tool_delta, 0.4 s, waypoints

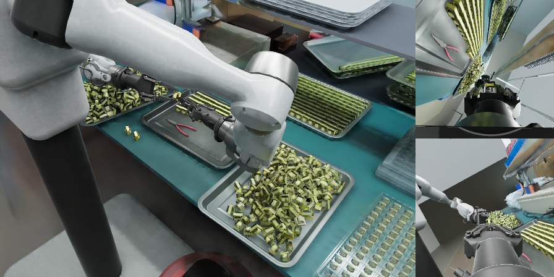R -84 604 885, -70 -4 71, 62 45 64, 6. L -105 599 902, 90 5 -44, 24 -89 39, 33. Camera 764, 0 65 76, 100 0 0

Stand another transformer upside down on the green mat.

R500500498500500500513 L502499499500500500487
